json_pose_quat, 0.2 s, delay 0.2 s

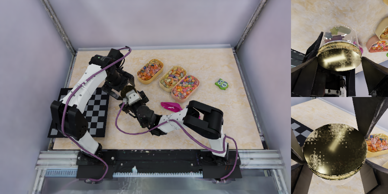R 288 128 143, 87 48 -4, 48 -85 21, 82. L 289 144 191, 14 -14 -98, 80 -56 20, 85. Camera -171 20 953, 49 3 -87, 1 -100 -4
{"right": {"position": [0.288, 0.128, 0.143], "rotation": [0.102, -0.674, -0.253, -0.686], "gripper": 0.082}, "left": {"position": [0.289, 0.144, 0.191], "rotation": [0.098, 0.883, 0.458, 0.030], "gripper": 0.085}}

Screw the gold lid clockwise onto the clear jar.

{"right": {"position": [0.287, 0.130, 0.144], "rotation": [0.108, -0.672, -0.254, -0.687], "gripper": 0.041}, "left": {"position": [0.289, 0.147, 0.192], "rotation": [0.091, 0.893, 0.438, 0.043], "gripper": 0.080}}
